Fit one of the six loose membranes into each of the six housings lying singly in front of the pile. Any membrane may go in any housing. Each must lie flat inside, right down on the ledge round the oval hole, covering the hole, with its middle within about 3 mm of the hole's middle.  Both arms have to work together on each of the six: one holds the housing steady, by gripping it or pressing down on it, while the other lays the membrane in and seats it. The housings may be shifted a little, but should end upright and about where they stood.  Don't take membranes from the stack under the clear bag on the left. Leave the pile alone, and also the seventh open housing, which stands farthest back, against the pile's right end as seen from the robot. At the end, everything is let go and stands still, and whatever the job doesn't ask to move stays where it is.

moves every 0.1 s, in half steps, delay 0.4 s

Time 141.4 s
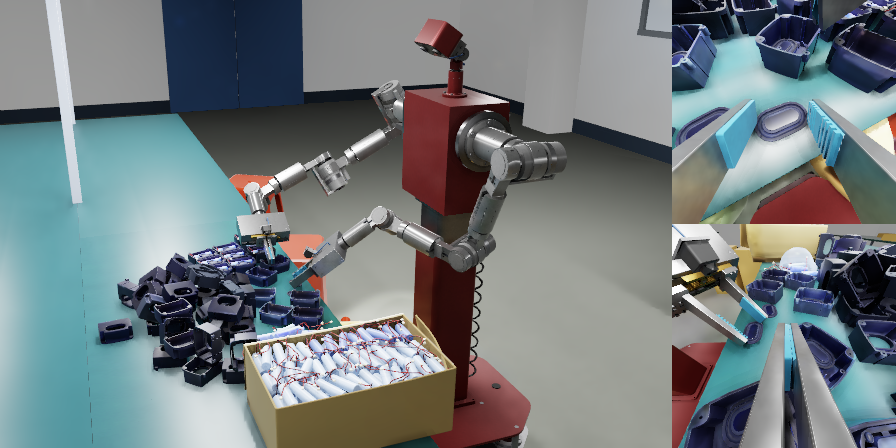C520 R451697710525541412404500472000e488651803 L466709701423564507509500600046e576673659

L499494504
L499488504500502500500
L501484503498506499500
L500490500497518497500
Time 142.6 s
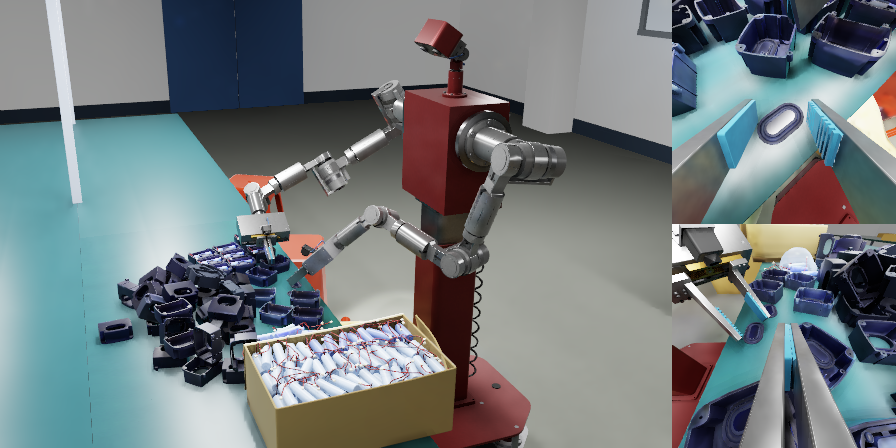C520 R451697710525541412404500472000e488651803 L466707702431568522534503594045e569673648

L499498502496536492500e465470479
L499496502496534492500
L497494501496534494500
L499496502496530494500
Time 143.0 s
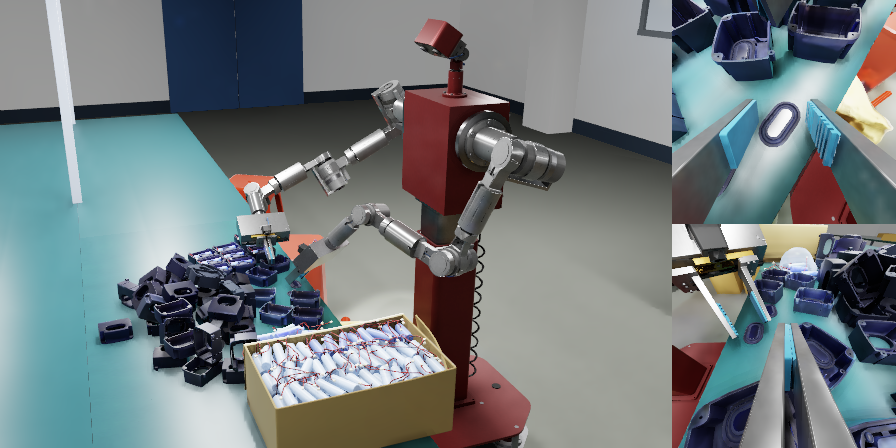C520 R451697710525541412404500472000e488651803 L466707702444573538560505580043e560667637

L499496504496526494500
L499496504498522495500
L501494504498524495500
L501496503496530494500
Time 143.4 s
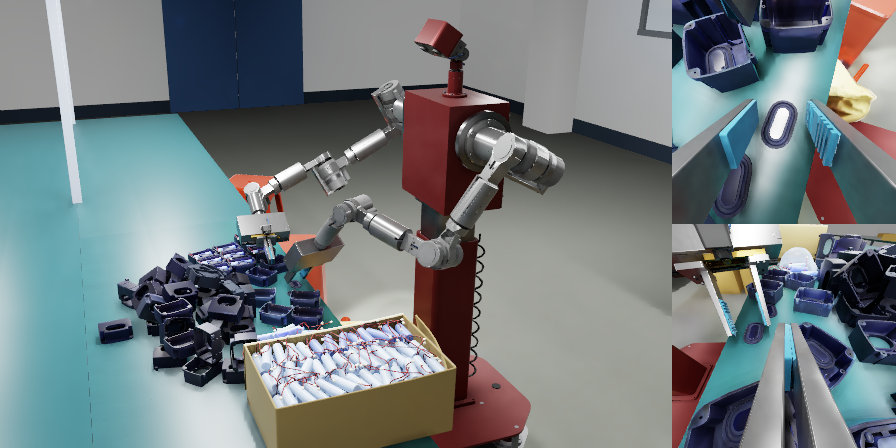C520 R451697710525541412404500472000e488651803 L467707703459578548579504561043e551659633

L499494502498526495500
L499494502498522495500
L499496502499512497500
L497496503
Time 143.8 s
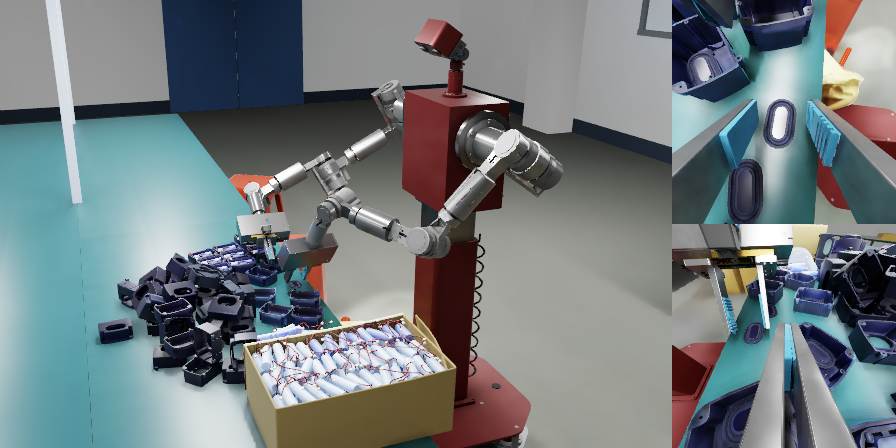C520 R451697710525541412404500472000e488651803 L467707703473581552590502544043e545651632

hold
hold
hold
hold
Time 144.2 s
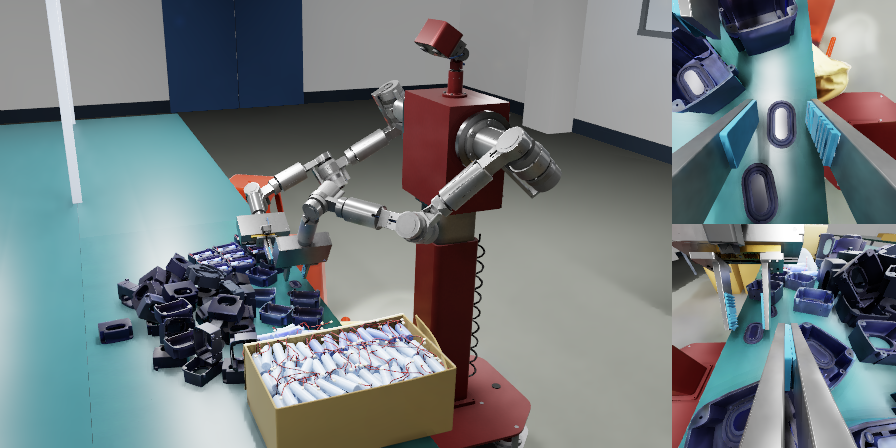C520 R451697710525541412404500472000e488651803 L467706703481582554595501532043e539644635

L498504499
L496510499500498500500
L498514499
L500514500
L500510500
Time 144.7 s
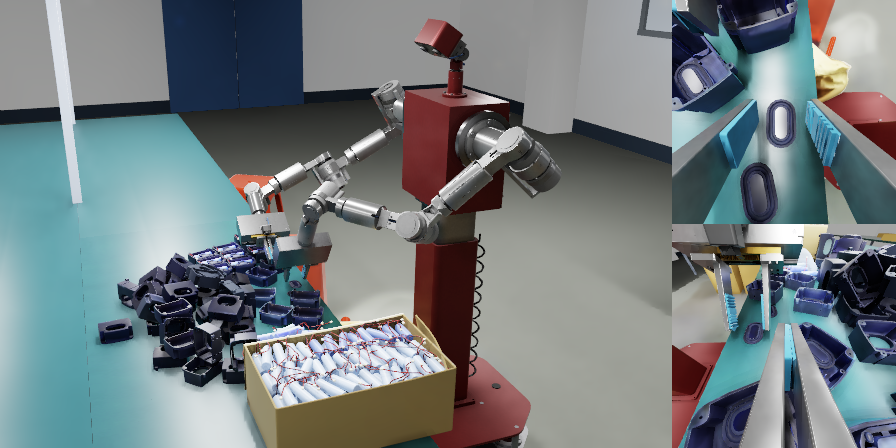C520 R451697710525541412404500472000e488651803 L467707703482582553595500532043e539644635

L500506500
L500504500500500500479
R501498498 L500504500500500500479e496492494
L499502502500500500492e496492494
